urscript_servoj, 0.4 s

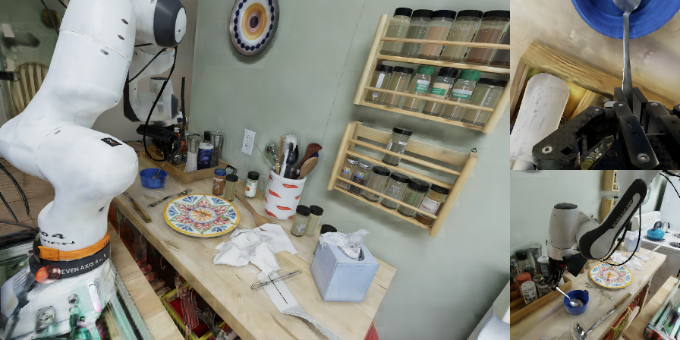R joints 28 19 19 -123 -23 154 32, 419 460 91, 19 12 -97, -53 85 0, 12. Camera -77 -514 521, 69 62 -37, 71 -68 18
servoj([0.4952, 0.3311, 0.3392, -2.1450, -0.3975, 2.6806, 0.5636])
rq_move(219)

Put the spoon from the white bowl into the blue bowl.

servoj([0.4952, 0.3322, 0.3392, -2.1426, -0.3975, 2.6806, 0.5637])
rq_move(167)
